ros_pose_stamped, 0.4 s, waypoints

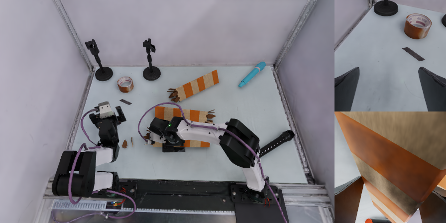R 235 6 48, 33 -1 -94, 94 2 33, 75. L 336 355 128, 94 33 -8, 33 -94 3, 86. Camera -184 21 963, 53 6 -85, 4 -100 -4
right_pose: {position: {x: 0.2355, y: 0.0064, z: 0.0483}, orientation: {x: 0.689, y: 0.704, z: 0.115, w: 0.125}}
right_gripper: {position: 0.0747}
left_pose: {position: {x: 0.3362, y: 0.3553, z: 0.1283}, orientation: {x: -0.723, y: -0.133, z: -0.670, w: 0.103}}
left_gripper: {position: 0.0858}

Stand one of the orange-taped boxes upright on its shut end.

right_pose: {position: {x: 0.2514, y: 0.0343, z: 0.1158}, orientation: {x: 0.741, y: 0.592, z: 0.290, w: 0.128}}
right_gripper: {position: 0.0675}
left_pose: {position: {x: 0.3363, y: 0.3553, z: 0.1286}, orientation: {x: -0.723, y: -0.133, z: -0.670, w: 0.103}}
